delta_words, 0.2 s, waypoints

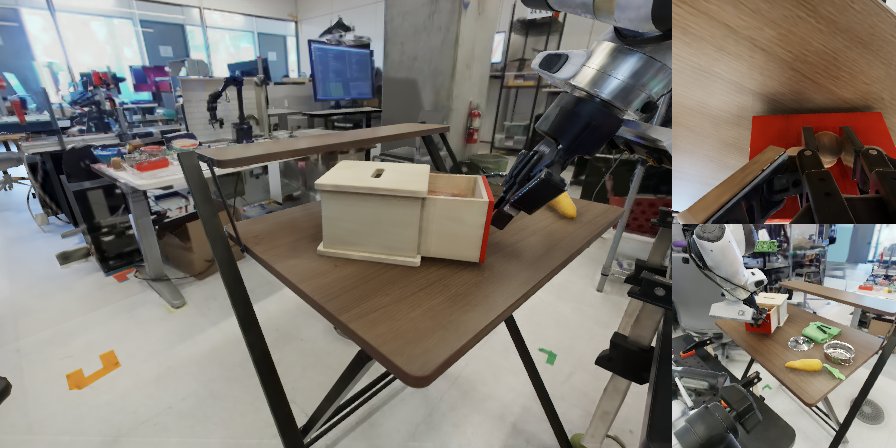R 226 172 430, -45 88 15, -30 1 -95, 23. Camera 229, -1 38 92, 100 3 0

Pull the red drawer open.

R right 13 near 6 tipnear 1 close 23
